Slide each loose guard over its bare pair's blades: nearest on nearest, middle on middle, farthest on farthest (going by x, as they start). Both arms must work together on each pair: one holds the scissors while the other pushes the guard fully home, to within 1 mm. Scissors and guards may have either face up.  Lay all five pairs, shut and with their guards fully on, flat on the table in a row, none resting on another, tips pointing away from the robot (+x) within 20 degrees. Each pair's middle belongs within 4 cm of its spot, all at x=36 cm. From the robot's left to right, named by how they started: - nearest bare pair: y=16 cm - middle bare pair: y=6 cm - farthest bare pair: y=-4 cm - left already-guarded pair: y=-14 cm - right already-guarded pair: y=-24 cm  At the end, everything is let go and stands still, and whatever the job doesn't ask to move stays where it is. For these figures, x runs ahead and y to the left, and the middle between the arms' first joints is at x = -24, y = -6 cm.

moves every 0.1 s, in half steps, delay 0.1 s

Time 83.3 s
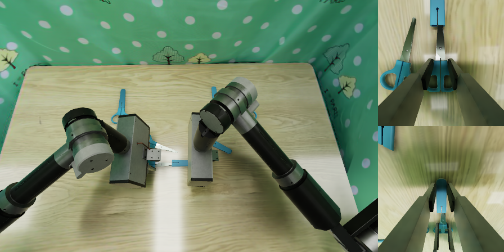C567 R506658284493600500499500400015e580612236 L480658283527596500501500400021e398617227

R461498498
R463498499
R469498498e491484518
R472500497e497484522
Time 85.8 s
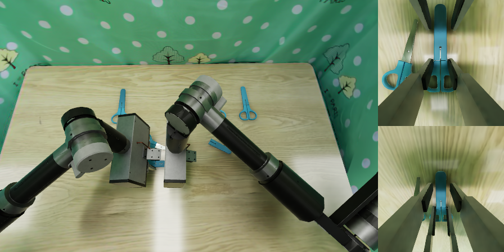C567 R493656283492600500500500400026e574606242 L480658284527596500501500400021e398617227

R531478502
R549482502e547510516 L500488500
R564488502e561514513 L500478500
R559496505 L500474508500494500500
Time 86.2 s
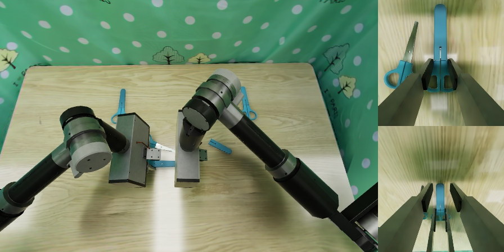C567 R501652283492600500500500400026e580607243 L480656283527596500501500400021e399616228

R545498503 L500474515500486500500
R524500502 L499484529500472498500
R508500502 L497494543500458498500
R502500500 L496498557500444500500
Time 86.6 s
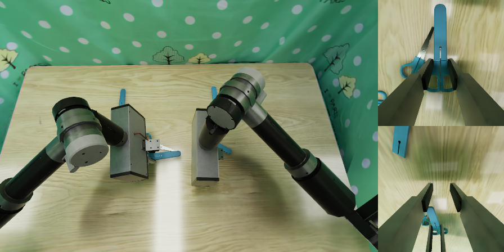C567 R508651284492600500499500400026e587609244 L480651289527596505518500402021e402616229

L495500567500432500500
L497500569500428500500
L496498571500426500500
L496498571500426498500
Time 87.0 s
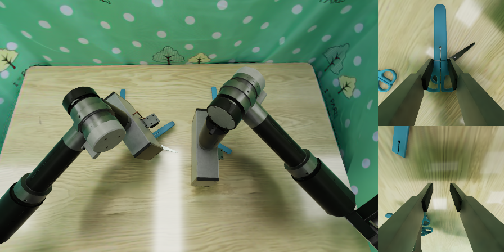C567 R508651284492600500499500400026e587609244 L478652304520596518566500425021e412617228

L496498571500426498500
L497500569500428500500
L499502568498432500500
Re506496508 L498508555498444500500e523470539
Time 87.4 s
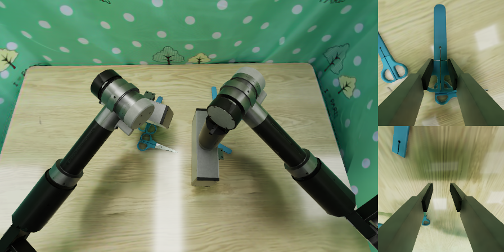C567 R508651284492600500499500400026e587609244 L477652319507596526596500473021e425615231

Re506496508 L497514545500456500500e501474537
L494520532501474502500
L498524516500486500500
L499522506500492500500
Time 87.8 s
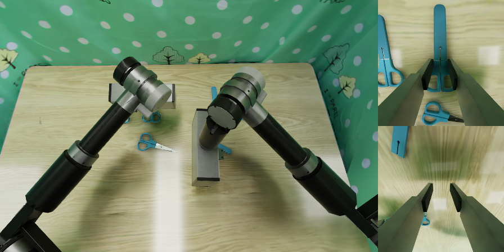C567 R509651283492600499500499400026e588609244 L476656328500596527600500502021e429611237

L500518500e470494513
L500510498e462492519
L495504503
hold
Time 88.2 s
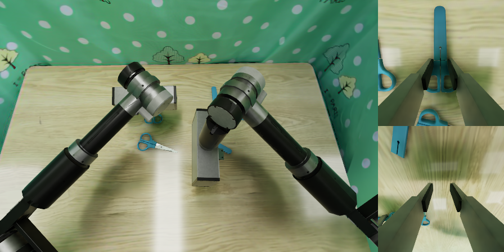C567 R509651283492600499500499400026e588609245 L477659328499596528600499504021e425610239

hold
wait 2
R499496504502502500500e498504493
R505490514503510505500e491512479
R514484524504522507500e484524459
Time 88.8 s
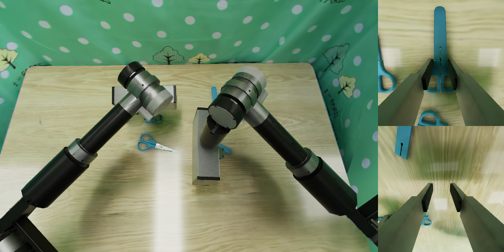C567 R509651285492600501497501400026e587610243 L476659328499596528600500504021e425610239

R533484533504532507500e477528445
R553490534500538506500e475530436
R575502529497544503500e475528434
R584516517494542500500e479524437
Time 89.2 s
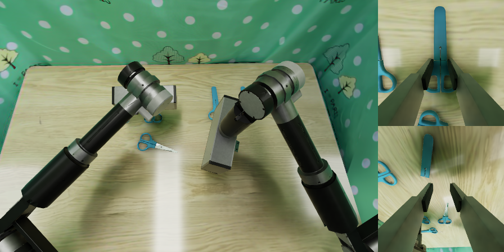C567 R519648293489599507471503404026e583615232 L476659328499596528600500504021e425610239

R579522508494534499500e484518449
R549516500494522499500e489510468
R517506496496508501500e497504489
hold
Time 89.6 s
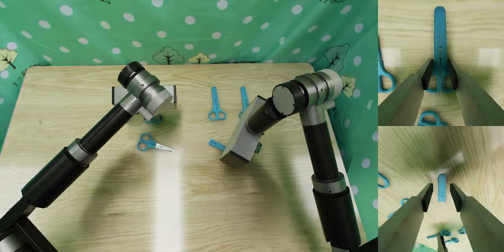C567 R533652295491600505451500413026e580618223 L476659328499596528600500504021e425610239

hold
hold
hold
L500498498500500500514
L500498498500500500509
